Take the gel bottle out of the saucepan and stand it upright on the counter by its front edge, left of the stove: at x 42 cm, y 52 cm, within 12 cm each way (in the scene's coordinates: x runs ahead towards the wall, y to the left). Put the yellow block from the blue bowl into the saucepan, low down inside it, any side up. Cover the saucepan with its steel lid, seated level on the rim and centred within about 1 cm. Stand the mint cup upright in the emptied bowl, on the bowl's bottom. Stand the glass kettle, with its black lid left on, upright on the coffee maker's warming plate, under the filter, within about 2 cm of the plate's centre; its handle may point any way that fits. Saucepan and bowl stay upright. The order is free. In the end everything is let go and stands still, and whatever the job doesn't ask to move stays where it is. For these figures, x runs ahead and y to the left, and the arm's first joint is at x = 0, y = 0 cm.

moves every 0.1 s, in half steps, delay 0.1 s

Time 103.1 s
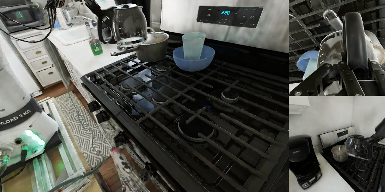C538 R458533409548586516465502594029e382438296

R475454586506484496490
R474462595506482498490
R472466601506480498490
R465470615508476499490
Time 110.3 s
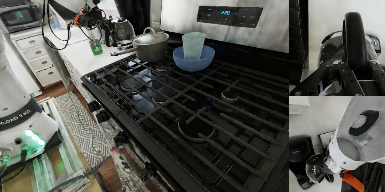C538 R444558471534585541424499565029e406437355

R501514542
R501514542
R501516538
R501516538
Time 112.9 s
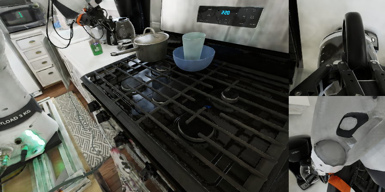C538 R444559478534585540424500565029e407440361

R497516514
R498514524
R499514530
R499514534
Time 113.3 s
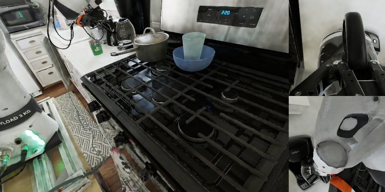C538 R444560478535585540424501565029e407440361

R501514540
R501514542
R504516544
R504516544
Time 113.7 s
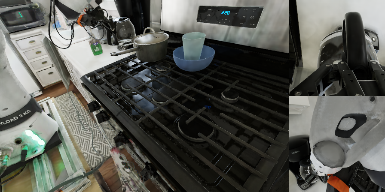C538 R445559480535585541424500565029e408441362

R504516544
R504516544
R504516544
R503516542
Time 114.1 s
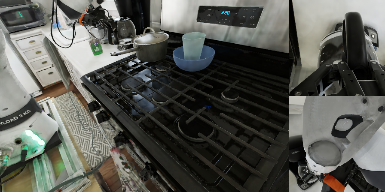C538 R446559483535584541424499565029e408442364

R505518542
R505518540
R507518540
R507518540
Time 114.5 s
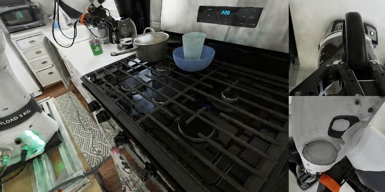C538 R447559487535584541424499565029e409443366

R509518539
R509518539
R509518539
R511518539
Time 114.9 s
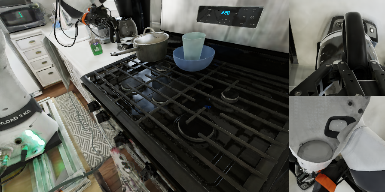C538 R447559489535584541424500565029e409444368

R511518537
R513520537
R513520537
R513520537
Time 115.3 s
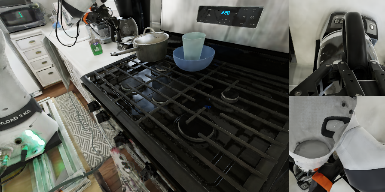C538 R449559492535584541424500565029e410445369

R513520537
R515520535
R515520535
R515520535
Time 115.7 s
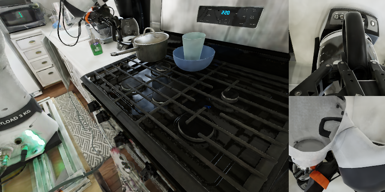C538 R451559494535584541424500565029e411447371

R515520535
R515522535
R515522535
R515522535
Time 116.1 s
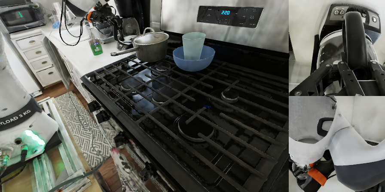C538 R453559496535584541424500565029e412448372

R515522535
R515522535
R513520531
R510520525
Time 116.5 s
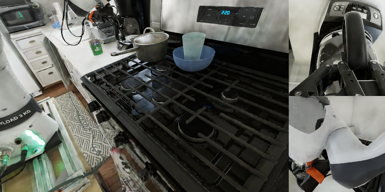C538 R454559499535584541424500565029e413449374

R506522522
R502522520
R501522518
R501520518
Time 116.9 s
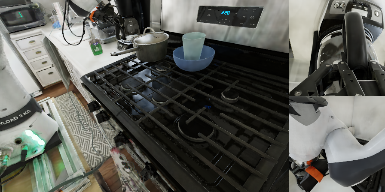C538 R455559500535584541424500565029e414450375

R501518516
R501514512
R502508506
R500508500
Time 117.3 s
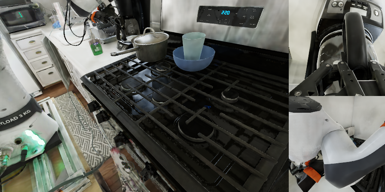C538 R455560502535584541424500565029e414451376

R498508496
R496508496
R496508496
R496508496
R496508496
R496508496
R496508496
R500500500
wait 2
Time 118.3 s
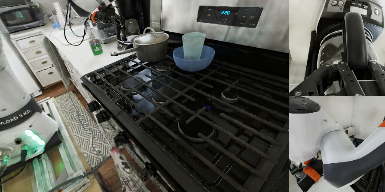C538 R456561502535585540424500565029e415452376

hold
hold
R500500500502500500527
R500500500502500500527
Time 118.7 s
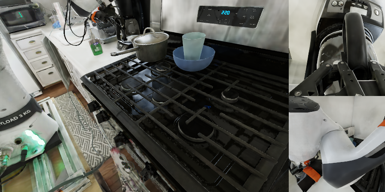C538 R456561502534585540424500565029e415452377

R500500500502500500527
R502498500502500500520
R504492502502500498511
R506490501
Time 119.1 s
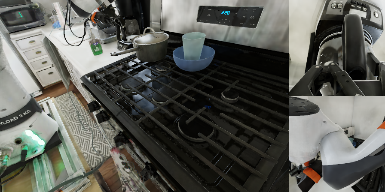C538 R455562502534585540424500565056e415452377

R506492501
R504492500
R504494498
R504496498
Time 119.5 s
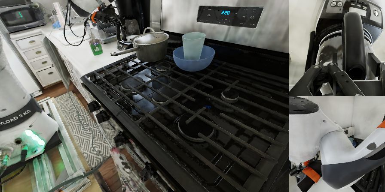C538 R455561502534585540424500565055e415452377

R502496498
R500496498
R498496500
R496496500
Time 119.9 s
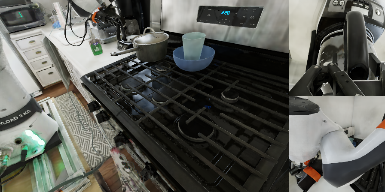C538 R456561502535585540423501564055e415452377

R496498498
R489478489
R482458477
R475434466
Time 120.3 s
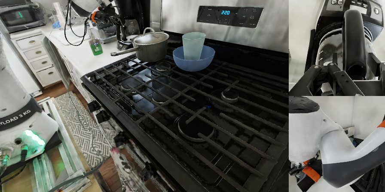C538 R455559503535584541423500564055e414451375

R468420454
R463416445
R463416439494502504500
R469428440492502503500
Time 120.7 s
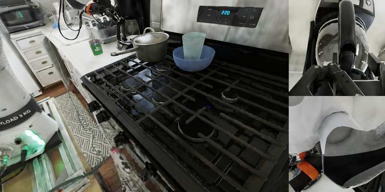C538 R452545500536582544424498565055e411445369

R473440442490500503500
R482468453490500503500
R487490463490498503500
R494506470490498503500
